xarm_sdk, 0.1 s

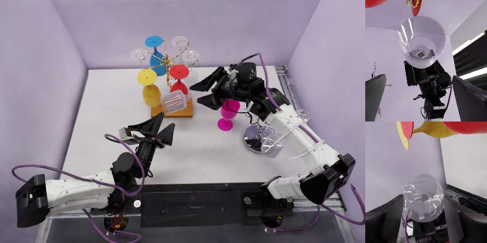R 286 -26 361, 55 74 -39, -19 -35 -92, 56. L 204 86 315, 93 -29 22, -12 32 94, 91. Camera -204 25 954, 53 0 -84, -2 -100 -2
right.set_servo_cartesian([285.8, -25.8, 361.0, -113.2, -3.0, -35.1])
right.set_gripper_position(524)
left.set_servo_cartesian([204.0, 86.5, 314.8, 76.6, 15.3, 69.0])
left.set_gripper_position(850)

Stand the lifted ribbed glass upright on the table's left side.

right.set_servo_cartesian([286.7, -25.8, 358.1, -113.9, -3.0, -35.4])
right.set_gripper_position(145)
